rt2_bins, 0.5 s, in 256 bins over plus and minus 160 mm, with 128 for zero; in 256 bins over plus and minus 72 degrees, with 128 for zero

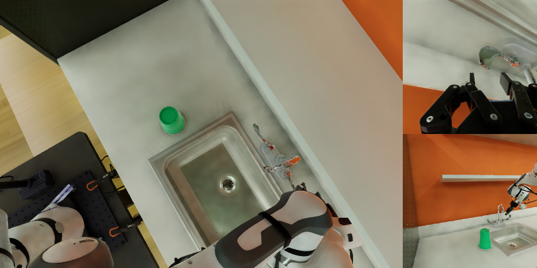R 762 -295 224, 47 24 -85, -46 89 0, 49. Camera 510 -63 965, 7 12 -99, 86 -51 0

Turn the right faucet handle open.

0 128 128 129 128 128 128 111
